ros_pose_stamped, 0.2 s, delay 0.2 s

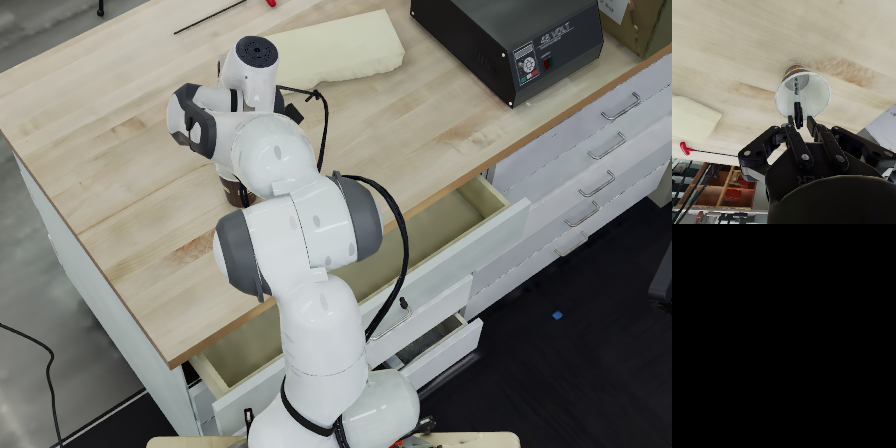R 605 208 304, 19 25 -95, -80 59 0, 29. Camera -568 3 1777, 56 0 -83, -1 -100 0
pose: {position: {x: 0.6047, y: 0.2082, z: 0.3042}, orientation: {x: -0.445, y: 0.882, z: 0.070, w: 0.142}}
gripper: {position: 0.0292}

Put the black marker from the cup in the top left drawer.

pose: {position: {x: 0.6052, y: 0.2082, z: 0.3051}, orientation: {x: -0.445, y: 0.881, z: 0.070, w: 0.142}}
gripper: {position: 0.0290}
